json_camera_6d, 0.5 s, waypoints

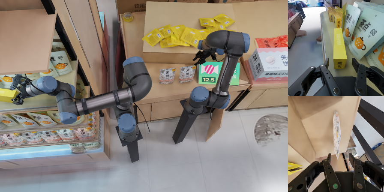R 459 -306 1924, -65 52 55, 11 78 -61, 55. L -685 -10 1140, -82 15 56, 15 -88 45, 70. Camera 2463, 0 -46 -89
{"right": {"position": [0.459, -0.306, 1.924], "rotation": [0.750, 0.340, 0.567, 0.106, 0.785, -0.611], "gripper": 0.055}, "left": {"position": [-0.685, -0.010, 1.140], "rotation": [-0.554, -0.455, -0.697, 0.151, -0.878, 0.454], "gripper": 0.070}}

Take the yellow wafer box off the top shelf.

{"right": {"position": [0.459, -0.306, 1.924], "rotation": [0.750, 0.340, 0.567, 0.105, 0.786, -0.610], "gripper": 0.056}, "left": {"position": [-0.732, -0.010, 1.157], "rotation": [-0.581, -0.444, -0.682, 0.143, -0.881, 0.451], "gripper": 0.070}}
